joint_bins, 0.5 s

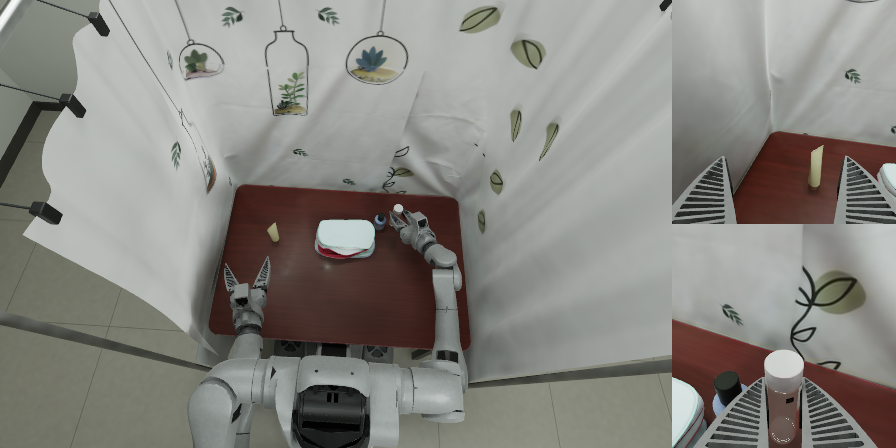R joints -72 -19 4 -106 5 -41 31, 644 -220 89, 79 36 -50, 42 -91 0, 36. L joints 145 -2 4 -167 -1 22 15, 350 289 247, 91 22 -34, 23 -97 0, 119. Camera -27 6 1365, 43 1 -90, 5 -100 2

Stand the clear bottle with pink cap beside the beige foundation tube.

134 125 133 95 131 88 131 56 128 128 128 128 128 128 128 255
